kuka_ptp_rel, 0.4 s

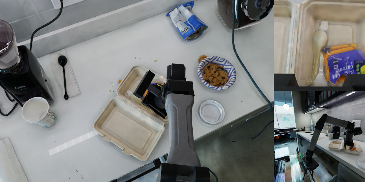R joints -33 111 95 -62 -23 -64, 347 -195 19, 36 22 -91, 54 -84 1, 30. Camera 153 1 776, 37 -19 -91, -46 -89 0

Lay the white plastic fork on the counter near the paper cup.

PTP_REL {A1 -0.23, A2 -0.24, A3 -0.41, A4 0.39, A5 -0.21, A6 0.27}
GRIP(16.2)
